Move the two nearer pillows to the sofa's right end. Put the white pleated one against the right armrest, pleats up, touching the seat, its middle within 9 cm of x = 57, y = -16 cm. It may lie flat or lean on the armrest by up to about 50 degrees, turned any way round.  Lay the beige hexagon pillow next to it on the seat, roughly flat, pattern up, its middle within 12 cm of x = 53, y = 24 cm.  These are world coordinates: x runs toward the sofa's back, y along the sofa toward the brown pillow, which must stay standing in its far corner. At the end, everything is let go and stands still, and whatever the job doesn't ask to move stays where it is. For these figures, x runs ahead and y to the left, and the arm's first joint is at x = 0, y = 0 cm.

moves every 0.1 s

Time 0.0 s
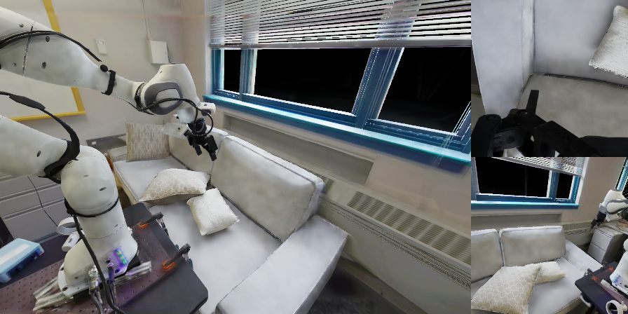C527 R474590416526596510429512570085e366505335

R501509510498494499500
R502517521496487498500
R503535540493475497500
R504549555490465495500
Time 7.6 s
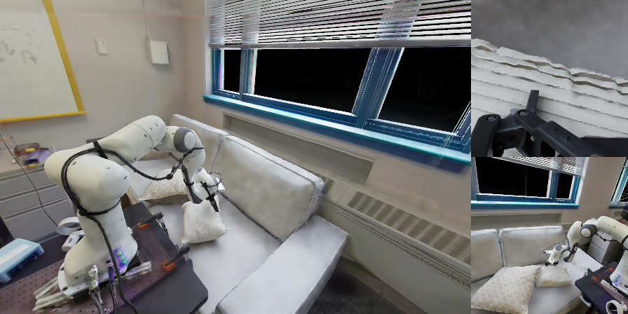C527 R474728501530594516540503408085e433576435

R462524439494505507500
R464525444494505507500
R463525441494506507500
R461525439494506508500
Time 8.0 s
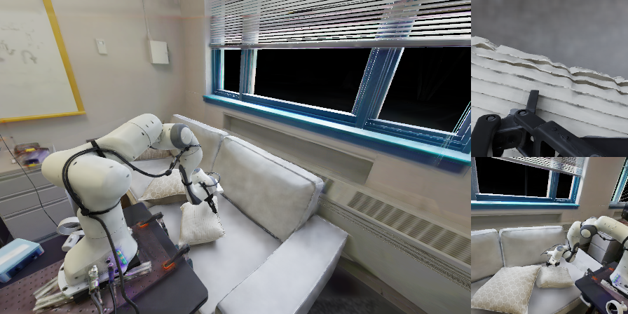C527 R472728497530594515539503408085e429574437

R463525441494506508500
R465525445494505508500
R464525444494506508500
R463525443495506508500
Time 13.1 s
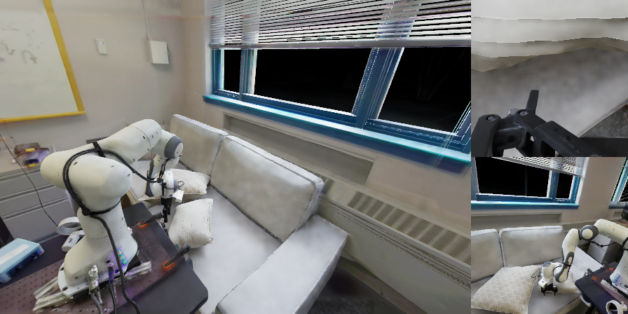C527 R394743486498598479513479403085e417582440

R504499504
R503499502
hold
hold
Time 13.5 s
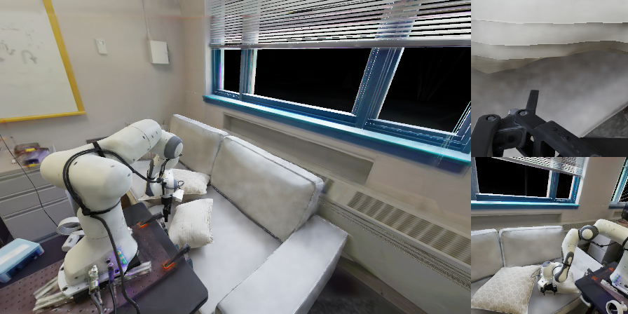C527 R394743487499598479513479403085e417582440

hold
hold
hold
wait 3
R510498501503501500500
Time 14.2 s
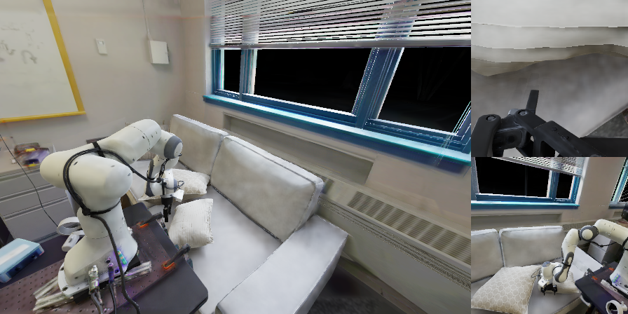C527 R395743487500598479513479403085e417582441

R521496503506502500500
R533496509510506500500
R540495512513510500500
R537495510512511501500
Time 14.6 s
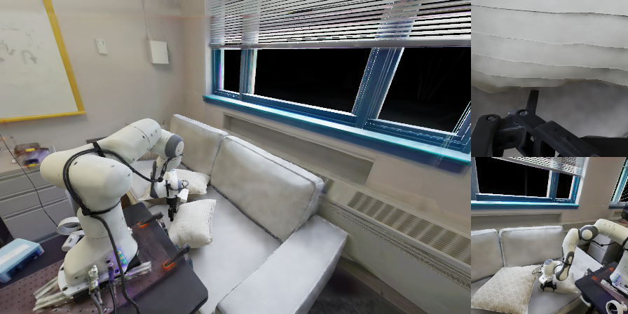C527 R405744491501599488508488401085e418581440

R538495510513513501500
R538496511513514500500
R533496509512513500500
R535497508512514500500
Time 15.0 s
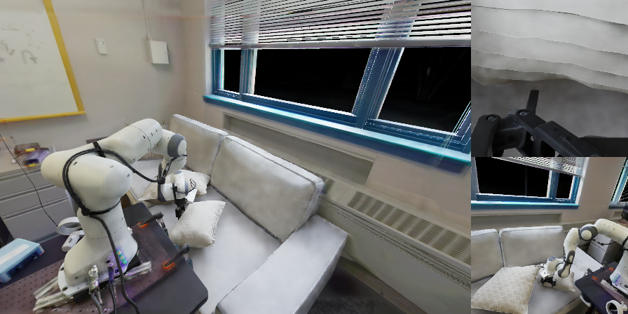C527 R417743497502600501495501400085e421581439

R536499507513515500500
R533500505512514500500
R536503503510514501500
R536505502508514501500
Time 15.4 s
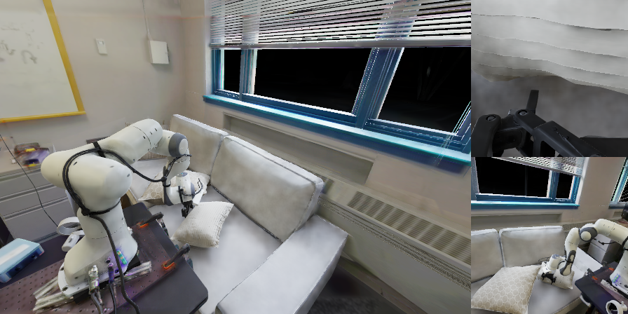C527 R430742500505599511482512402085e424582438

R536506503506515502500
R540507504505516503500
R543508503504517503500
R544509502503517503500
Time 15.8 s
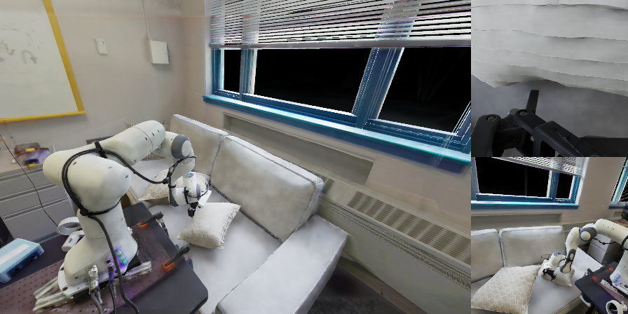C527 R443742501507599514468516406085e428583436

R544509500502517504500
R543509498501517504500
R542509497500517505500
R543509494499517505500
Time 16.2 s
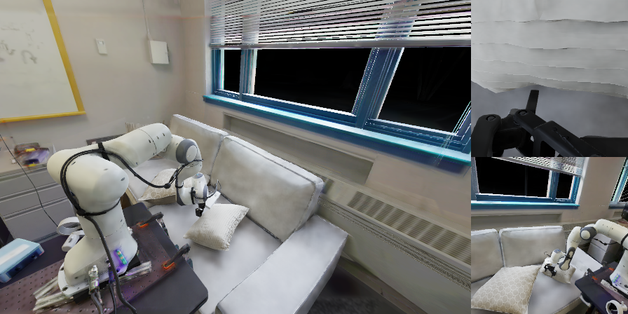C527 R457742501509599514454516413085e436586433

R543509492499518505500
R543510490498517505500
R546509488498517505500
R547509486497516505500
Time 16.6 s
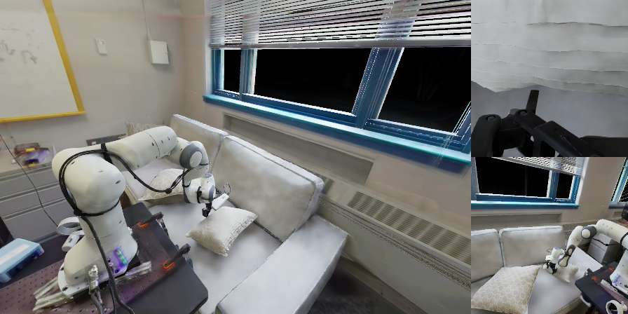C527 R471742498508599510439512422085e442587428

R546508486497516505500
R543508481497513505500
R539508477497511505500
R535509474498509506500
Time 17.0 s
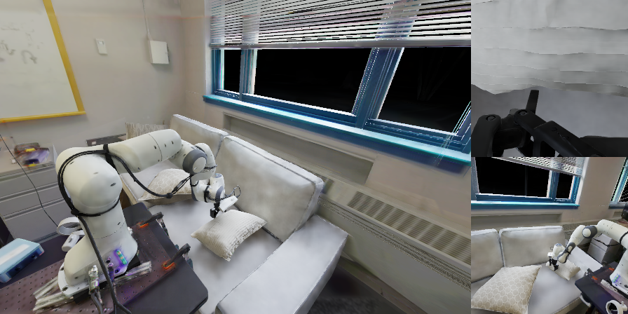C527 R484742493507600505429508430085e448589424

R532510468498506505500
R530510463499504505500
R527510459499502504500
R525510456499502504500
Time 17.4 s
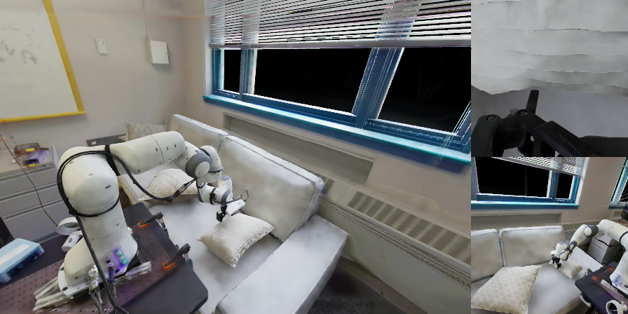C527 R496742485506600503427506432085e454589419

R523509455500501504500
R519509456500501503500
R511508464500500503500
R507507468500500503500
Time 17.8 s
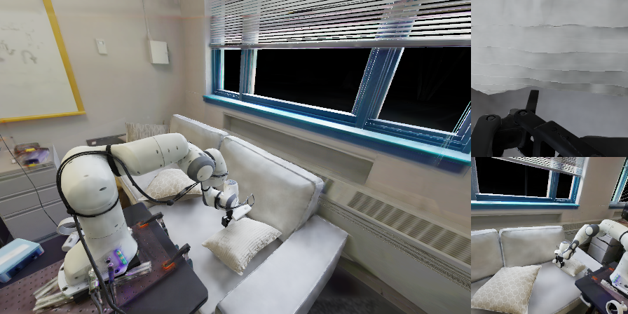C527 R504743475505600502426506433085e458589414

R504506470
R504505471
R504505472
R503504474
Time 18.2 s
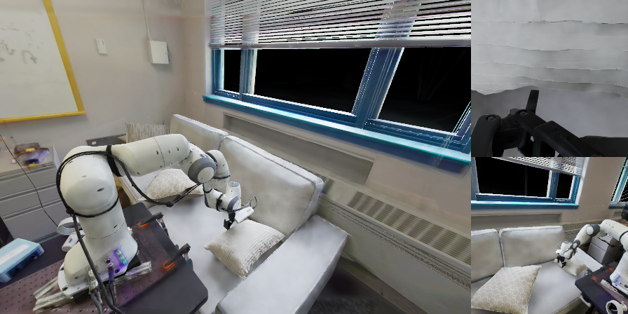C527 R507743471505600502426505433085e460589412

R501504476
R499503478
R499503479
R499502480
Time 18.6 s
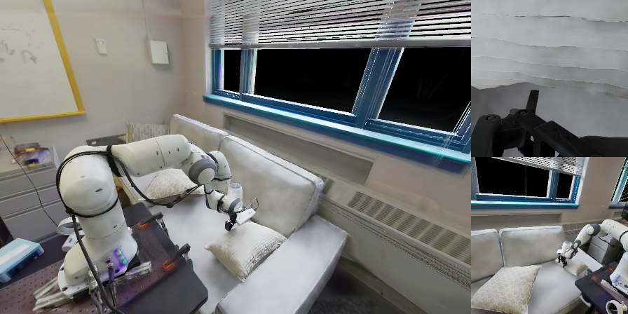C527 R509744468505600502426505433085e461590410

R500502480
R499502481
R499501482e507495492
R498501483
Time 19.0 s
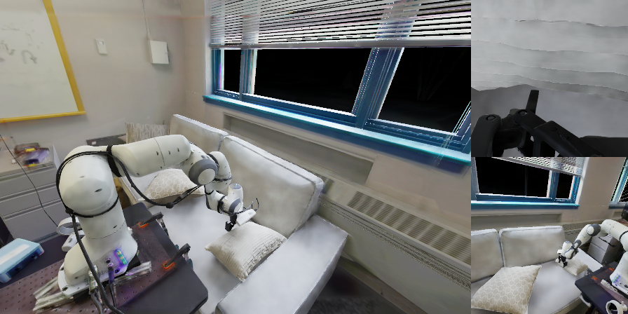C527 R509744467504600502426505433085e462589409

R498501484
R498501484
R498501484
R499501484
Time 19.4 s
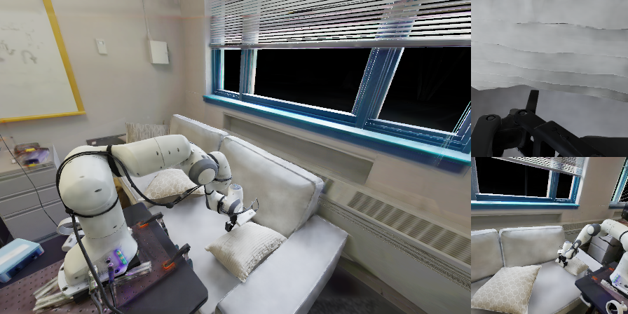C527 R509744466504600503427505432085e462589409

R499501486
R499501488
R499501490
R499501491
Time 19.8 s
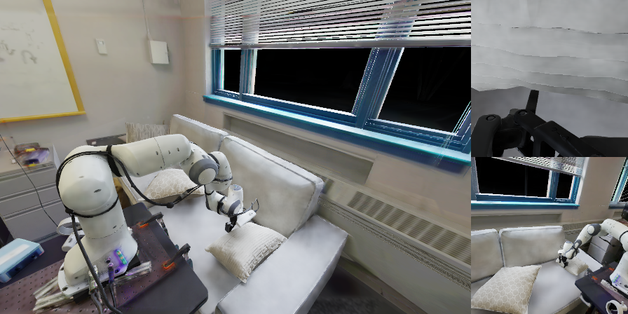C527 R509744465504600503427505432085e463588409

R499501491
R494490496
R488479500
R470463509
R454449519501500501500
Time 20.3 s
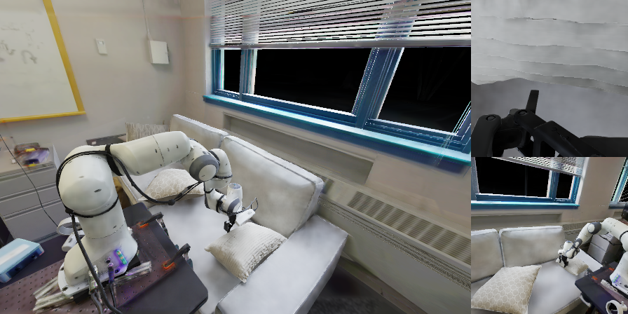C527 R506740466503600503427504432085e462583410

R436445528502497500460
R423445532504494500460
R416451530504492500460
R414456527505492500460
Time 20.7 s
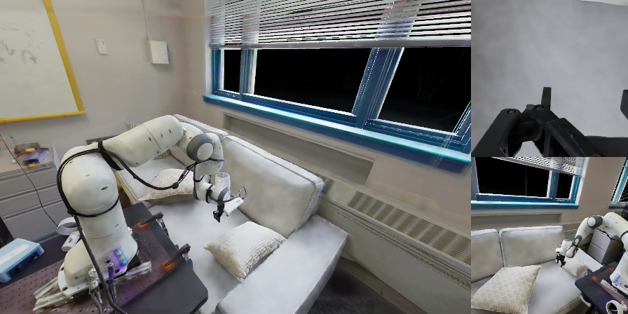C527 R485727477501600508431507428060e456568417

R415462525505492500460
R416466525506491500460
R417470527506491500460
R417472528506491500464
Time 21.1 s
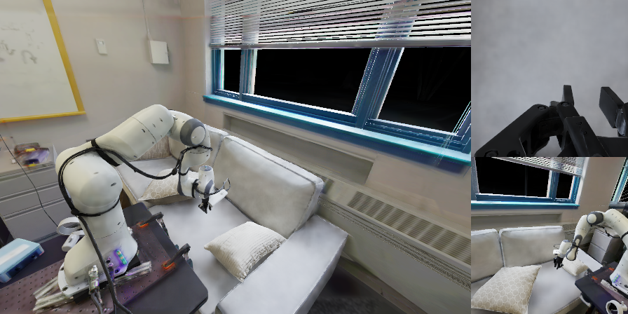C527 R460719485499599514438510422023e445559425

R416475530506491499473
R416478531507491499482
R415481532507491499491
R415483532507491500500
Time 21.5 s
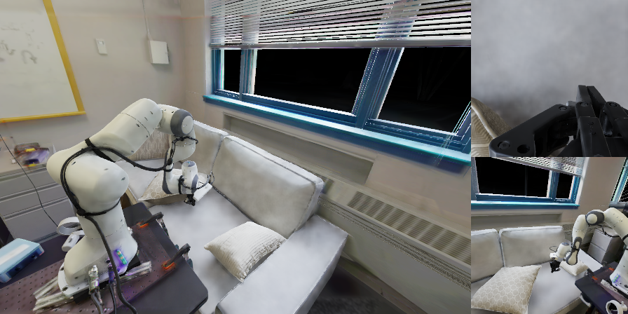C527 R435714493498598520447516417000e431554432

R415485533507491500500
R416487533507492500500
R416490534507492500500
R415492534507492500500
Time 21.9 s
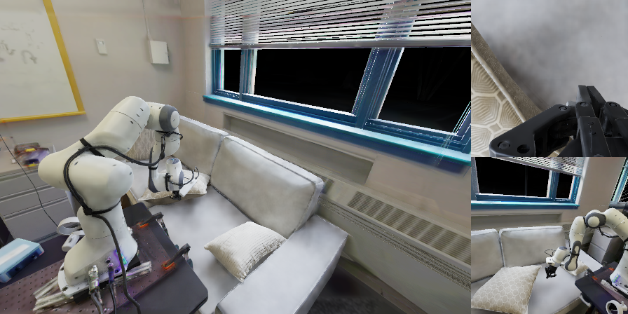C527 R410711502495597525455521413000e414553438

R414495535507492501500
R414498538508492501500
R414502540508491501500
R413507541508491501500
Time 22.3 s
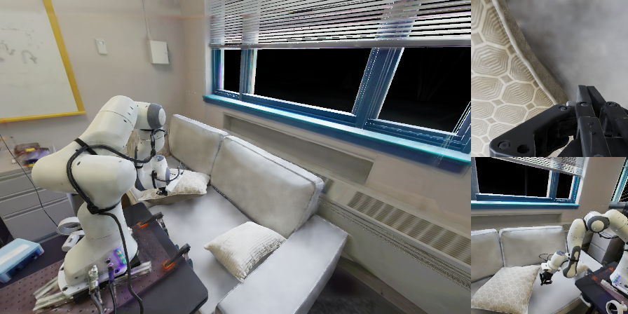C527 R386708510492595530464525410000e398554440

R412513542508491501500
R411517542508492501500
R411521542508492501500
R411524542508492501500
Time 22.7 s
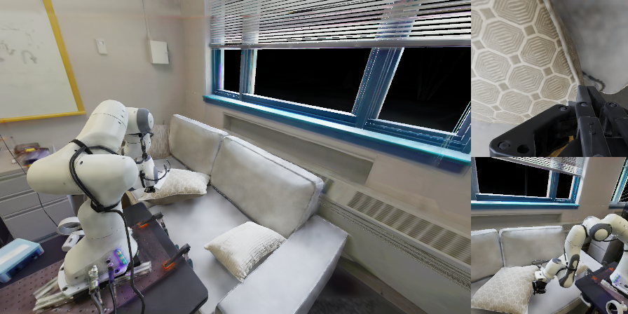C527 R361710519488593536473532409000e384561441

R411528542508491501500
R412531542508491501500
R419534540507493501500
R425535538505495501500
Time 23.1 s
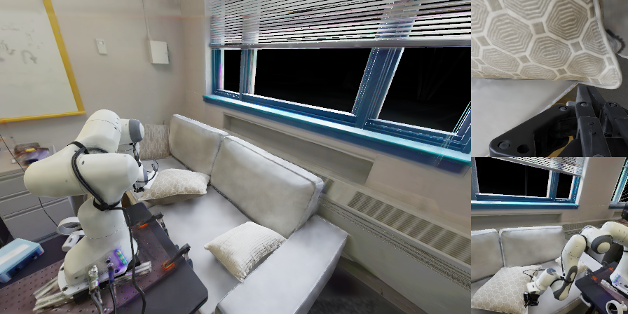C527 R338715528484590540482537409000e373574439

R438533533504498501500
R448529529503500502500
R464522521502501502500
R477516515
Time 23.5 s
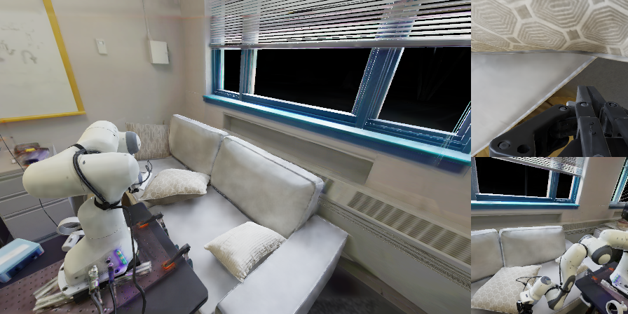C527 R326721534483590541484539409000e368586437

R485511510
R488508507
R489506505
R489506503
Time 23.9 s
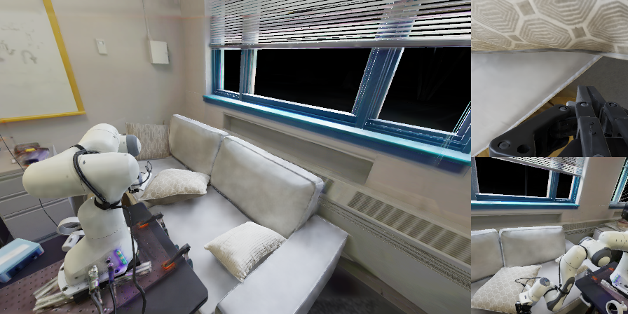C527 R325723536483589542483539409000e368590436

R489504503
R490502502
R493500502
R497499502
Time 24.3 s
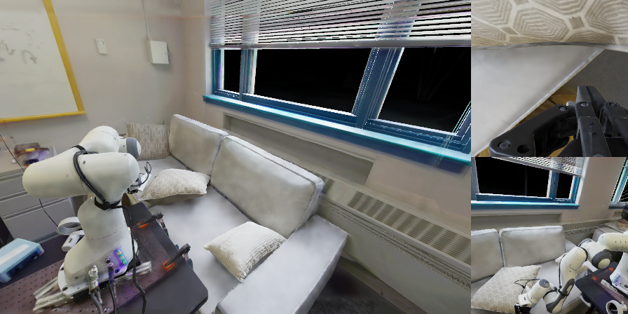C527 R323724536483589542482539410000e368593436

R500498501
R501498500
R502499499
R502499499
R502499499
R502499499
R502499499
R502499499
R502499499
R502499499
R502499499
R502499499
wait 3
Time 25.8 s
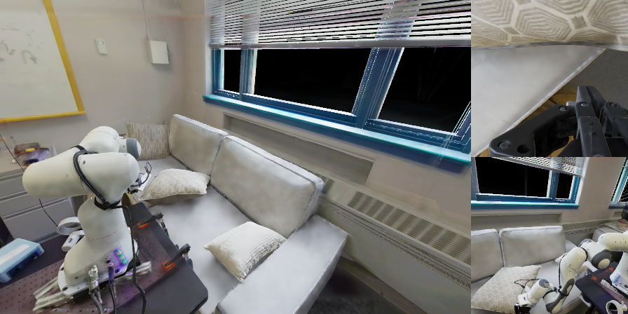C527 R323724537483589542482539410000e368593436

hold
hold
hold
hold
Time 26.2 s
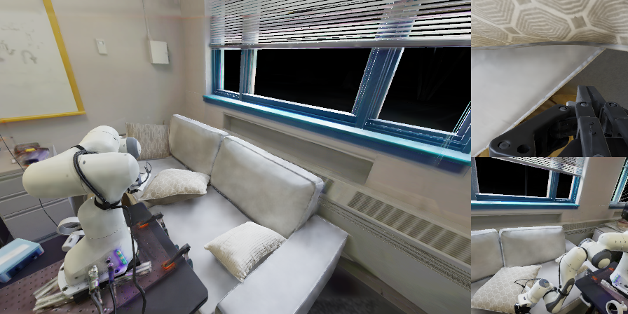C527 R323724537483589542482539410000e368592436

hold
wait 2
R499510500
R499519500
R503533500
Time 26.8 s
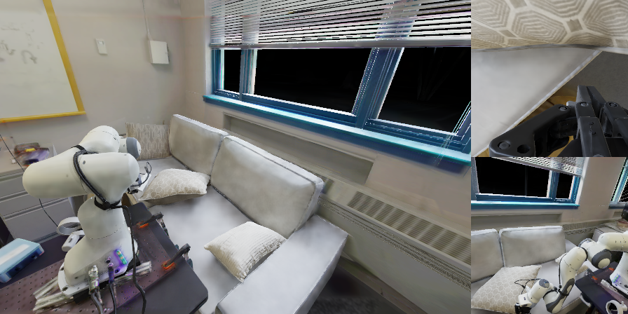C527 R323725536483590541482538409000e368594436

R507544503
R507543506
R518536507502498499500
R527529506501498497500
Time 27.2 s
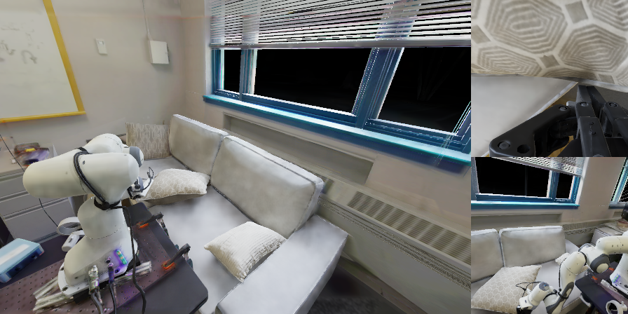C527 R327736534484591539483537409000e371602434

R534517498496496494500
R539509489492495492500
R543508484490495491500
R550503475487495490500
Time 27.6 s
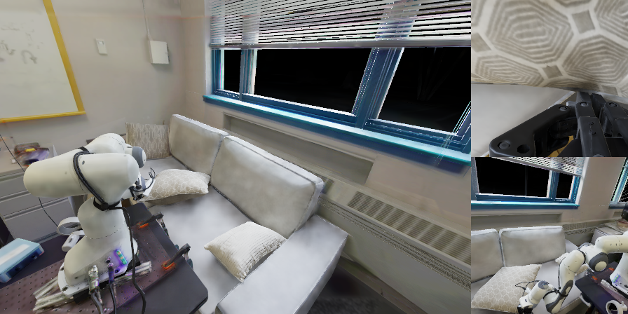C527 R332737532487593534490533406000e373601435

R555499467485495490500
R554497467485495490500
R556493465484495491500
R553488463484494491500
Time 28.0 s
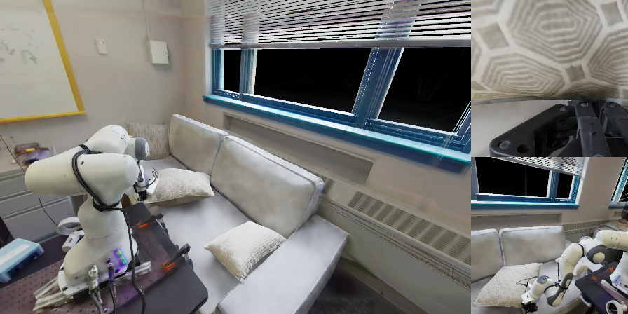C527 R343736524493598521497521402000e377590439

R543486467486495493500
R539482468486494495500
R538481468486494495500
R535483471487495496500
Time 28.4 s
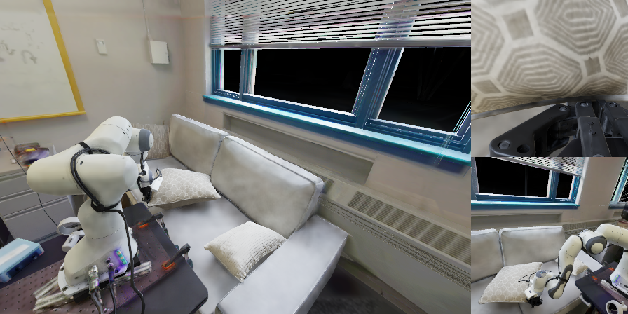C527 R354733514499600506503506400000e383580442

R536484472487494497500
R537485472487494497500
R533487476488494498500
R534491476488494499500
